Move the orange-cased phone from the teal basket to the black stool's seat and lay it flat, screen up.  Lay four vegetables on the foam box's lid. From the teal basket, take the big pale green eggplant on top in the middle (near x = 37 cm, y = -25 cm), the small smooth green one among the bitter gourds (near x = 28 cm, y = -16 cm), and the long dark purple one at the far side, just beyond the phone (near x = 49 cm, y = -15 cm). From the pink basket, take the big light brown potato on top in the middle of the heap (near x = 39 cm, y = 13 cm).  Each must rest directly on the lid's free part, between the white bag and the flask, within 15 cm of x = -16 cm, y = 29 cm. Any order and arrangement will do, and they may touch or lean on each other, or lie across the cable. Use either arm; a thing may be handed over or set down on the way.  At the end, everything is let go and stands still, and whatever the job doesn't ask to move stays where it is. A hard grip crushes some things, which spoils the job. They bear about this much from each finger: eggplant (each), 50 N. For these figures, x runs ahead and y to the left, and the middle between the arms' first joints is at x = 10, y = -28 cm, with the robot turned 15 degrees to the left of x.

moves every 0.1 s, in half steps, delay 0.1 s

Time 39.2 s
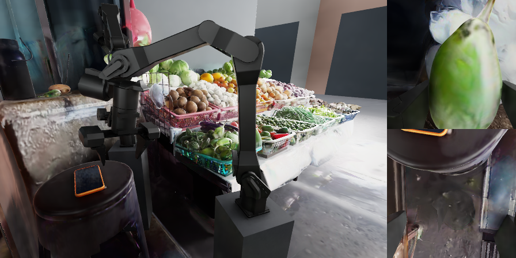C518 R448558365478598505574513566086 L391488507462568562570565472051

L391514416467478530500
L402530424463488521500
L408544433461496512500
L420562454465508499500
L427576468470514487500
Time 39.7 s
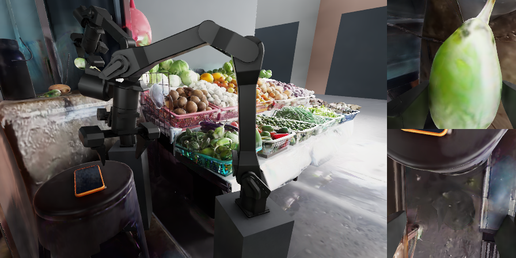C518 R448558365478598505574513566086 L366496489443574536561568458051

L441588490476518479500
L449594501479520473500
L467582511485518472500
L479570512491514476500
L490552510494510482500
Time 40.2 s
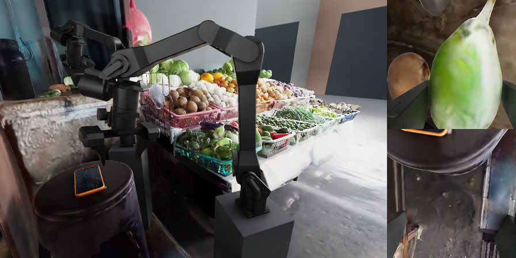C518 R448558365478598505574513566086 L353517487464589528564546438051

L494542509497506487500
L497524505497502493500
L500514502
hold
hold
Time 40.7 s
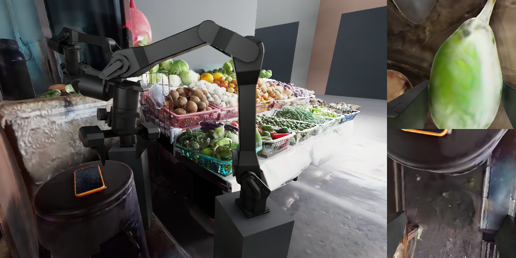C518 R448558365478598505574513566086 L352524489472592527565539435051

hold
hold
L500498500500500500519
L500496500500500500519
L500492498502500500510
